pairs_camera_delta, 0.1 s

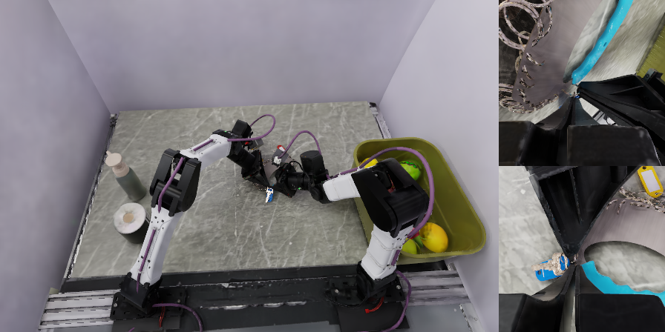R 88 72 981, -76 -1 65, 46 -71 53, 2. L 60 59 987, 70 49 52, 71 -42 -57, 2. Camera 881, -2 -57 -82

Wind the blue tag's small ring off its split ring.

R: position x=+1 y=-3 z=+1 rotation rx=+0.5 ry=+0.6 rz=+0.3 grip=-2 | L: position x=-3 y=+5 z=+4 rotation rx=-0.7 ry=+0.1 rz=+0.0 grip=-2
